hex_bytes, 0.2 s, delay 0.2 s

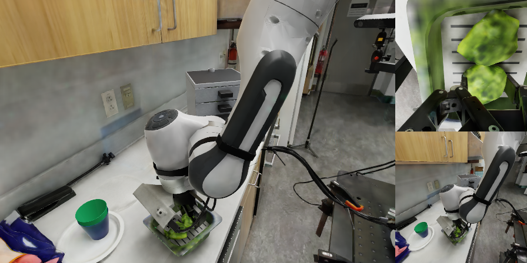R -33 500 406, 12 98 12, -67 -1 74, 51. Camera 545, -1 47 88, 100 3 0

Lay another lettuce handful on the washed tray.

7F581266D7FD8078006DE
